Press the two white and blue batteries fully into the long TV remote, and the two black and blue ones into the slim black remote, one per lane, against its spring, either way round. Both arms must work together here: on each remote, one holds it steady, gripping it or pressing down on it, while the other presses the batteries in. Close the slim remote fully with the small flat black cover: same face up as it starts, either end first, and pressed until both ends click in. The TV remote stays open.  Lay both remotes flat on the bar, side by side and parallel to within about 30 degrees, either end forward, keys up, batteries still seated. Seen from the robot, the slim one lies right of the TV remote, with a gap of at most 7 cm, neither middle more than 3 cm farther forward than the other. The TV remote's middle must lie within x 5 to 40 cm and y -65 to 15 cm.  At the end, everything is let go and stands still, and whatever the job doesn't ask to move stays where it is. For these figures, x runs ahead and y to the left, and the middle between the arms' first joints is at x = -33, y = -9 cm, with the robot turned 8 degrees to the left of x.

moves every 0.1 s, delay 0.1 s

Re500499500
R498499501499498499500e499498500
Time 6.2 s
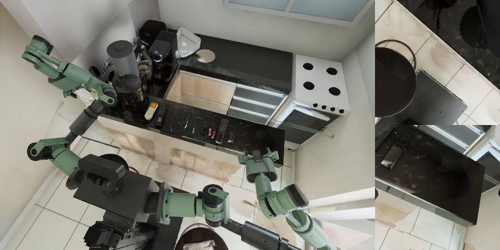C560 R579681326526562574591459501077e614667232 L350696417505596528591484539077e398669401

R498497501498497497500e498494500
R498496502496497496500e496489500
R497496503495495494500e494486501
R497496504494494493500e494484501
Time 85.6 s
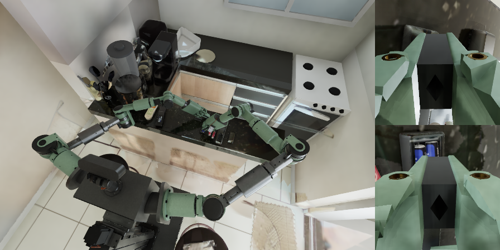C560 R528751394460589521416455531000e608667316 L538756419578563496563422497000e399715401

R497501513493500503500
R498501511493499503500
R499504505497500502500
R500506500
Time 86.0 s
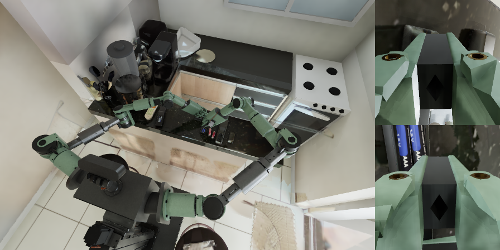C560 R528752398457589513418455535000e605669322 L538756419578563496563422497000e399715401

R500506498
R500506497
R500505497
R500504498
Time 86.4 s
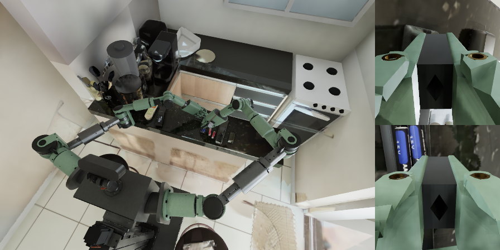C560 R527753398456589513418454535000e605670322 L538756419578563496563422497000e399715401

R500505499
R500505499
R500505499
R500505500
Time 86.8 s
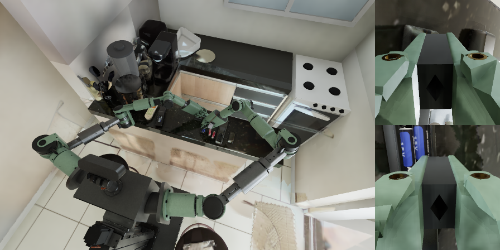C560 R527755397456589513418454535000e606671322 L538756419578563496563422497000e399715401

R500503500
hold
R500489500
R499477500
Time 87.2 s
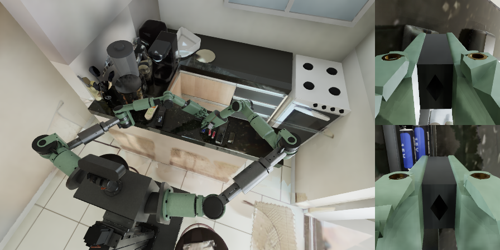C560 R527755397456589513418454535000e606670321 L538756419578563496563422497000e399715401

R504478495506500497500
R510483490512500495500
R512484487507500497540
R510485485501500499540
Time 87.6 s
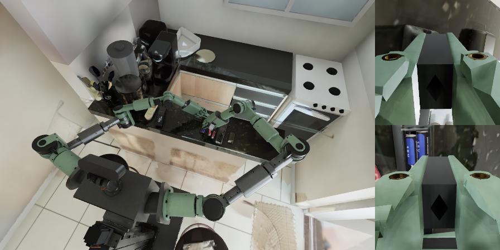C560 R530748394460589521416455531003e608666315 L538756419578563496563422497000e399715401

R505492491500500500540
R501497498500500500536
R500500500500500500522
R500500500500500500512
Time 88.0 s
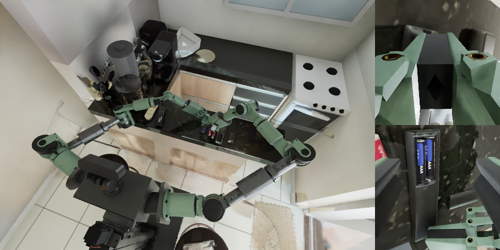C560 R531745391460589521416455530055e610665310 L538756419578563496563422497000e399715401

hold
hold
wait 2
L500493500
L501484499500500500500
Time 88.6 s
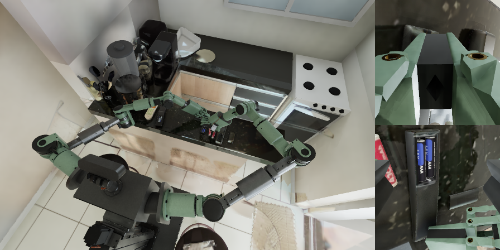C560 R531745391460589521416455530062e610665310 L538756419577563496563423497000e399714401

L495477500
L489474502
L488472503501500499540
L489472503500500499540e487482514
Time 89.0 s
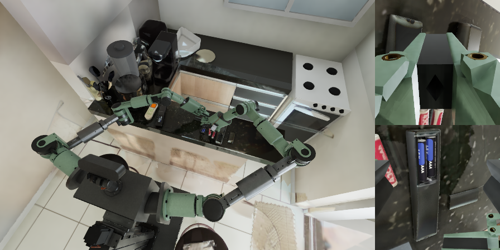C560 R532745391460589521416455530062e610665310 L535748418577564496563423497003e397711403

L494484502500500500540e493486508
L498495502500500500540
L500500500500500500534
L501500500500500500523
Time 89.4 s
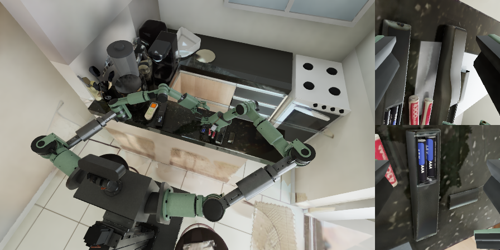C560 R532744391460589521416455530062e610665310 L533741420577563497563423496059e394706407

L500500499500500500509
hold
hold
hold
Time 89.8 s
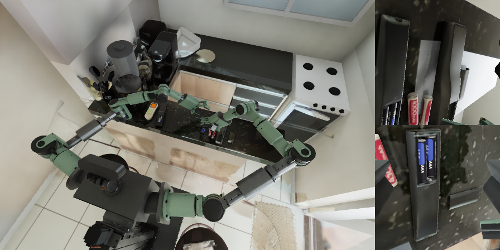C560 R532744391460589521416455530062e610665310 L533741419577563496563422496075e394706406

hold
L501492499499499499500e500494501
L504470494497498498500e499478503
L506445488495497497500e498459503
L505426482492495495500e495444502
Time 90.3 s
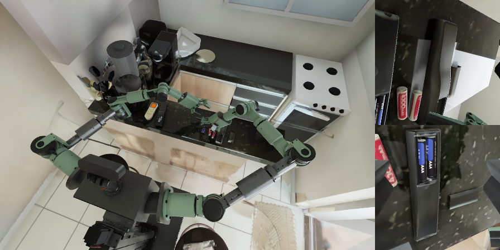C560 R532744391460589521416455530062e610665310 L534734417578562496562422501075e394699407

L502419479490494495500e491437500
L498420479490494496500e490436495
L496428480490494496500e488442492
L495444484492495497500e489454492
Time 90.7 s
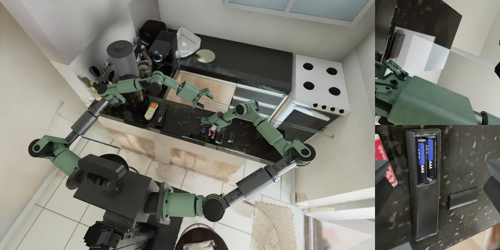C560 R532744391460589521416455530062e610665310 L535701408583556494556419519075e391676406

L496466490496497498500e493472494
L498487496e497489498
L499498500
hold
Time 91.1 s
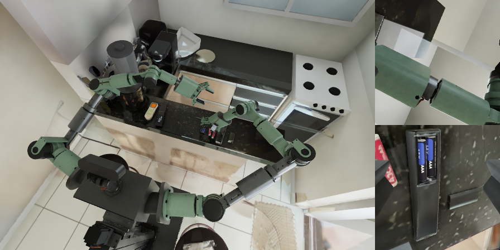C560 R532744391460589521416455530062e610665310 L534688404585553494553419526075e387664404

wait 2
L496498504498498500500e497497501
L485492512492495500500e485489506
L471485524485490500500e469481511
L459481533478486500500e456475514
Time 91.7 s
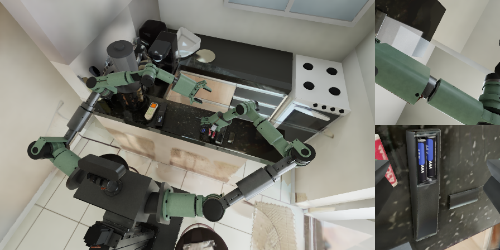C560 R532744391460589521416455530062e610665310 L529687407585553494551422536075e382661406

L449480538474484500500e446473514
L444480541471482499500e441475512
L443482540470481498500e440479509
L448486534472483498500e446483505
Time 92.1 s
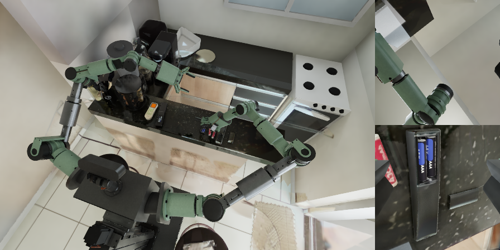C560 R532744391460589521416455530062e610665310 L507679423587550494536446576075e360651411

L459489526478487498500e457489502
L474493516486491498500e473494501
L490497506495497499500e489498500
L498499501
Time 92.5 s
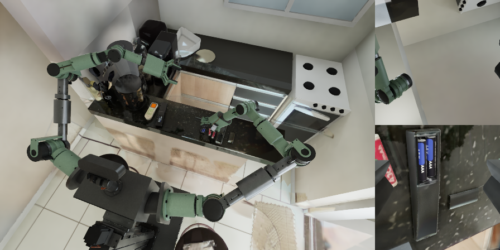C560 R532744391460589521416455530062e610665310 L492675432589546496520470593075e344646412

hold
hold
hold
R500501503e498500504
R501504511498500497500e491498516
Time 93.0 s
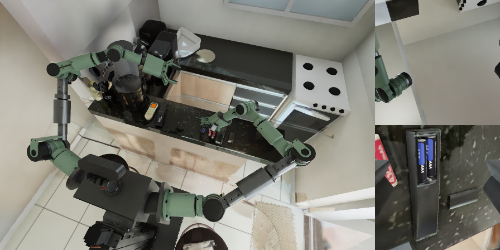C560 R532744392460589522416455530062e609665312 L492675432589545495520470593075e343646412

R500507520495499493500e480495532
R498509527494499490500e469494544
R495510531493499488500e460494550
R490510532493499487500e451494552
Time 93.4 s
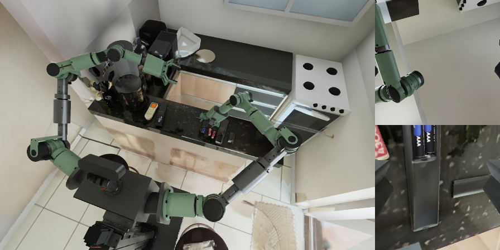C560 R532747401470594515412467533062e599663325 L492675432589545495520470593075e343646412

R485508529493499486500e445496550
R483506525493499486500e442499546
R480504520494500488500e443500538
R480503515495500490500e450501529
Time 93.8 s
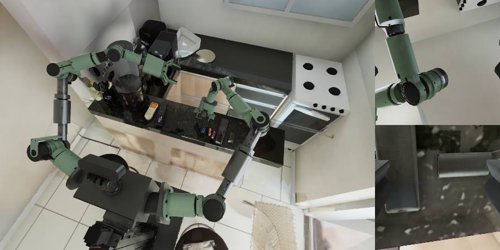C560 R526751413490599505407489535062e577662344 L492675432589545495520470593075e343646412

R484502510496500492500e460502521
R490501505498500495500e476502512
R495500501e491501504
hold
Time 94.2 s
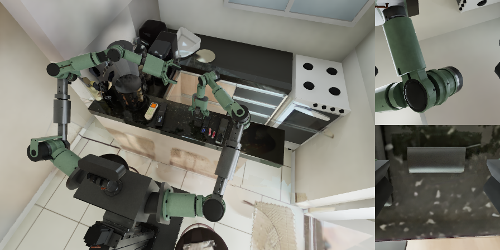C560 R520751417500600500406500535062e562662353 L492675432589545495520470593075e343646412

hold
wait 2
R500506500
R500512500
R500514499499500501500
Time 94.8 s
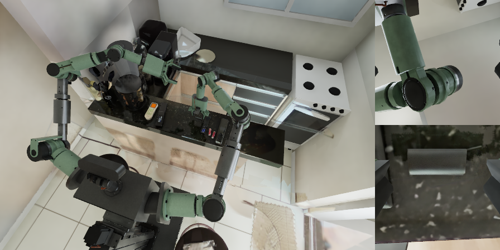C560 R520753416500600500406500535062e562663353 L492675432589545495520470593075e343646412

R501514499
R501514500
R500509500
R500507500
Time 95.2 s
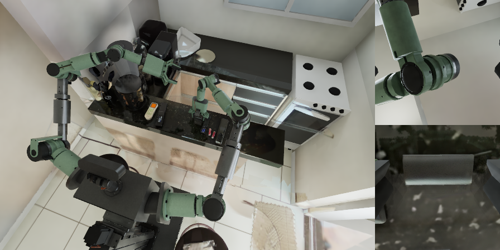C560 R520758416500600499406500535062e563666354 L492675432589545495520470593075e343646412

R500509500
R500508500
R500505500
R500503500
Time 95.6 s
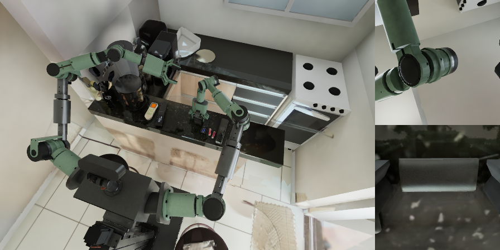C560 R520761416500600499406500535062e563667354 L492675432589545495520470593075e343646412

R500503500
R500501500500500500495
R499500500500500500495
R499500500500500500491
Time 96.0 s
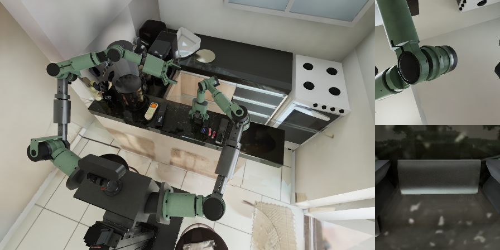C560 R520762416500600499406500535060e564668354 L492675432589545495520470593075e343646412

R500500500500500500491
R500500500500500500491
R499501500500499500491
R499501500500499500491
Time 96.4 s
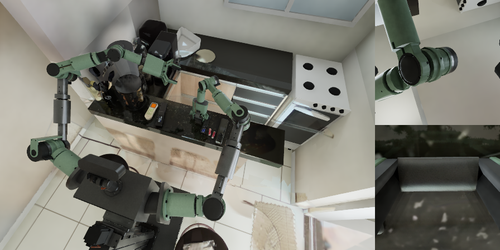C560 R521761416500600499407500536052e564667354 L492675432589545495520470593075e343646412

R500501500500500500495
R499501500500500500495
R499499500500500500495
R499498500500500500506
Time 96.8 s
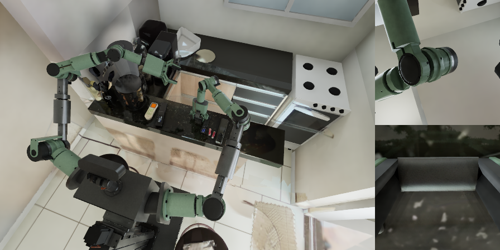C560 R521761416500600499407500536052e564667354 L492675432589545495520470593075e343646412

R498490500
R498482500
R501478493
R504477487
R503486492500519500500
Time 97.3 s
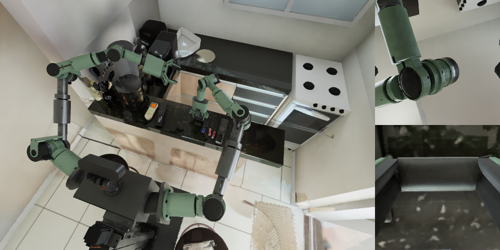C560 R521755414500600499406501535052e564664353 L492675432589545495520470593075e343646412

R501496498500539500500
R500499500500542500500
R499500500500542500500
R499500500500542500500
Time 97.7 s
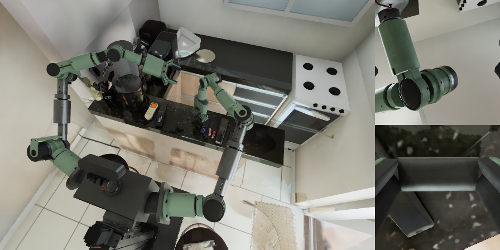C560 R522752413500600499440501580052e565661351 L492675432589545495520470593075e343646412

R500500500500541500500
R500500500500542500500
R499500500500542500500
R499494500500522500500
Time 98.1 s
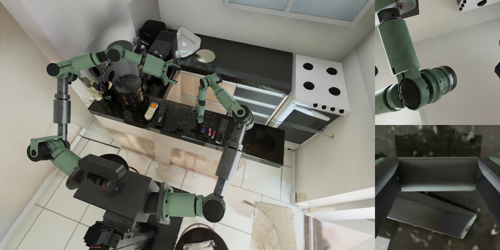C560 R522752413499600499504501600052e564659350 L492675432589545495520470593075e343646412

R499489500
R500493501
hold
hold
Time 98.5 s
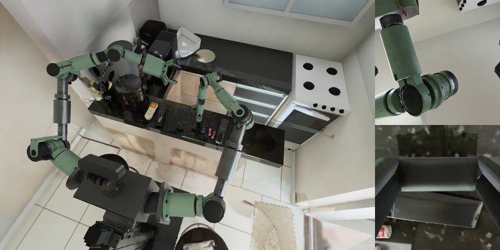C560 R522750413499600500515500599052e564657349 L492675432589545495520470593075e343646412

hold
R501500495500501500500e503500498
R507502484499505500500e515499492
R513502473499509500500e526498486
R516502465500511499500e533497480
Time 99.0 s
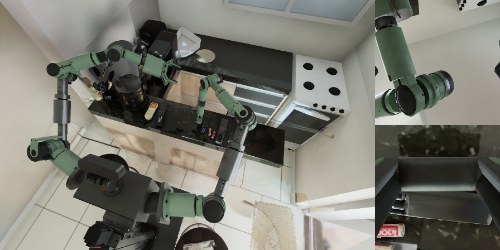C560 R523751408500600498521502598052e568657347 L492675432589545495520470593075e343646412

R516501464501511499500e534497477
R513500469501509500500e529498479
R508500480501506500500e519500486
R504500493e507500495
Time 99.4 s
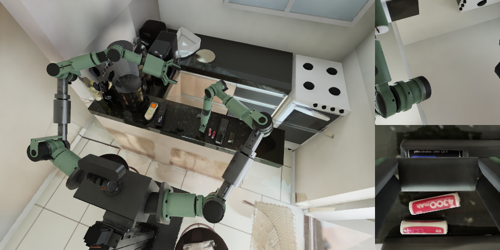C560 R530751394501600499535501593052e580655339 L492675432589545495520470593075e343646412

hold
hold
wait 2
R498505501
R496508501500499500500
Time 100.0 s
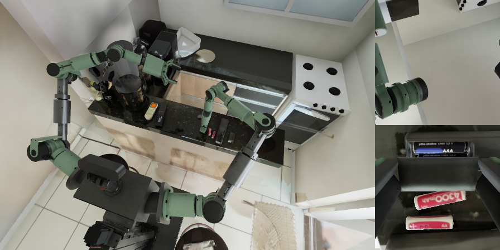C560 R530751393500600500537500593052e582656338 L492675432589545495520470593075e343646412

R496509501
R497507501
R499507501
R500507500
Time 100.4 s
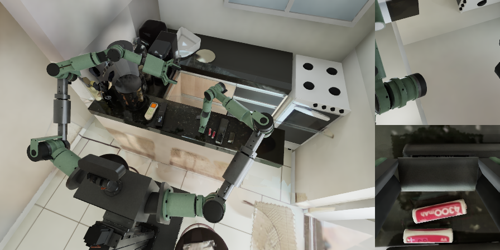C560 R528754394500600500536500593052e581657340 L492675432589545495520470593075e343646412

R501505500
R500504500
R500504500
R500504500
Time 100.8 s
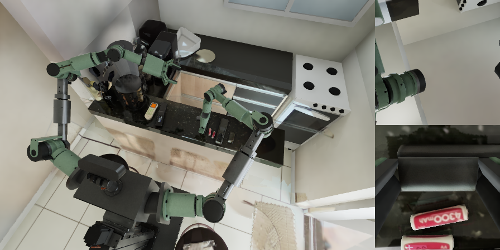C560 R528756394500600500536500593052e581658340 L492675432589545495520470593075e343646412

R500503500
R500503499
R500503500
hold
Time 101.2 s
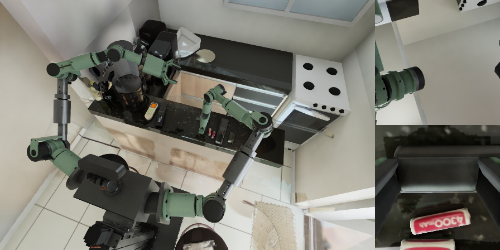C560 R528757394500600500536500593052e581658340 L492675432589545495520470593075e343646412

hold
R501500500500500500514
R501500500500500500507
hold
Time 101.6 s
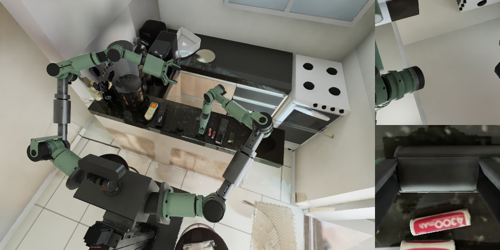C560 R528758394500600500536500593057e581658340 L492675432589545495520470593075e343646412

hold
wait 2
R499495500
R499490499499500501500
R499489500
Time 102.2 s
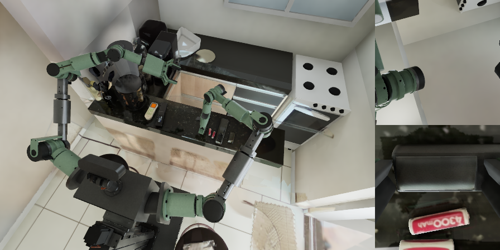C560 R529757394500600500536500593059e581658340 L492675432589545495520470593075e343646412

R499490500
R500495500
hold
hold
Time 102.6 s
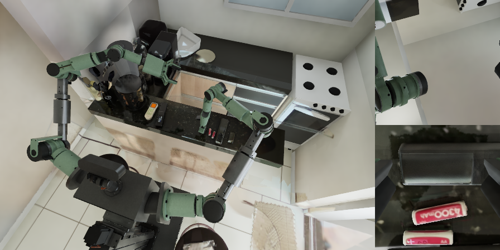C560 R528754394500600499536501593059e581657340 L492675432589545495520470593075e343646412

hold
R500499500501499500495
R500500500501499500495
R500500500500500500491
R500500500500500500491
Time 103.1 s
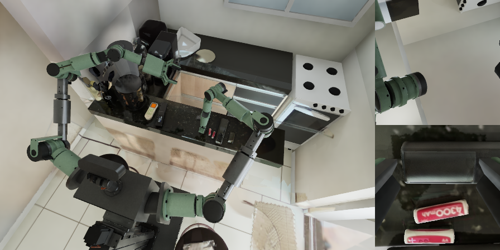C560 R528754393500600499535501594053e581657340 L492675432589545495520470593075e343646412

R500500500500500500491
R500500500500500500491
R499500500500500500491
R500500500500500500491
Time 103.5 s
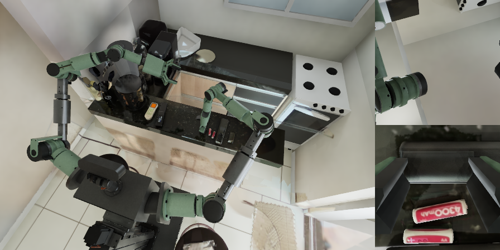C560 R528754394500600499535501594038e581657340 L492675432589545495520470593075e343646412

R500500500500500500491
R500500500500500500493
R500500500500500500495
hold
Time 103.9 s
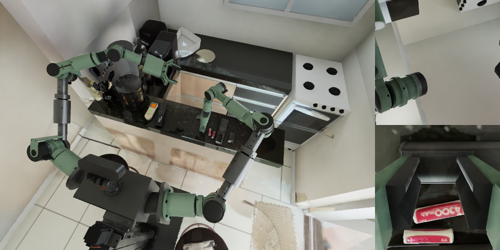C560 R528754394500600499535501594025e581657340 L492675432589545495520470593075e343646412

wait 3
R501503500
R502507500501500499500
R501507500
R500505500
R500503500
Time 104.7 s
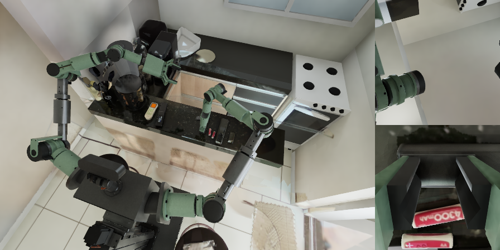C560 R528756394500600500535500594025e581657340 L492675432589545495520470593075e343646412

R500502500
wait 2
R499492500
R499483499
R499481500
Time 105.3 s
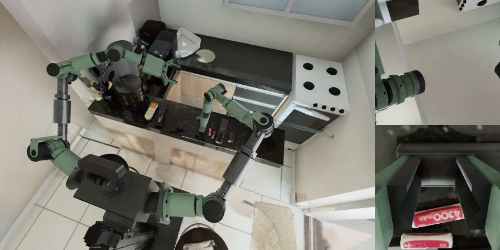C560 R529755394500600500535500594025e581657339 L492675432589545495520470593075e343646412

R499481500
R500489500500477500530
R500497500500454500530
R501500500500452500521
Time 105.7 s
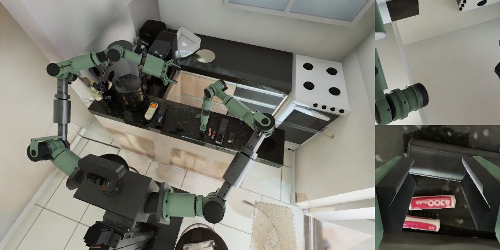C560 R527748394500600501509499600041e581655339 L492675432589545495520470593075e343646412

R500501500500452500505
R500501500500451500500
R501500500500451500500
R500493500500474500500
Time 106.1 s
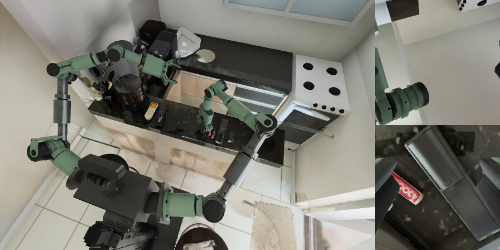C560 R528748394500600501436499577054e582658339 L492675432589545495520470593075e343646412

R500487499
R500491500
R500497500
hold
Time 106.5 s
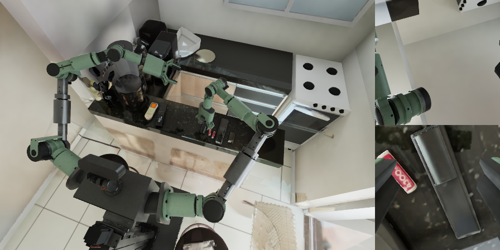C560 R528745394500600500426500568054e583658339 L492675432589545495520470593075e343646412

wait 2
R502502505502497499500e498498500
R507506519507490496500e496493499
R512508533512482493500e494489498
R515507538513478491500e494487497
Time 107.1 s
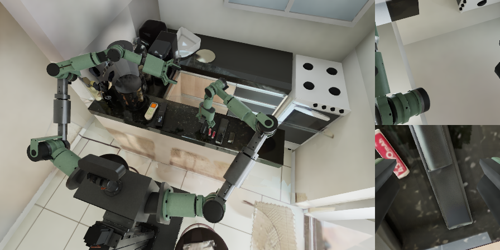C560 R530747399503600508419498559054e582656338 L492675432589545495520470593075e343646412

R515504534512480491500e494487496
R509501522508486494500e496491497
R504500508503495497500e498497499
hold
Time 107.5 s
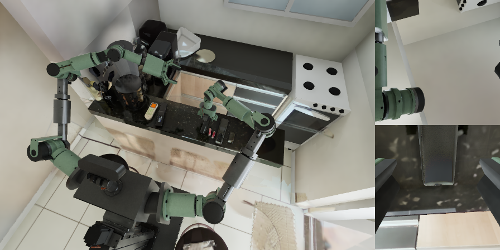C560 R535748411509597523407500536054e580652337 L492675432589545495520470593075e343646412

hold
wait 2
R500506501
R501512502
R502514502
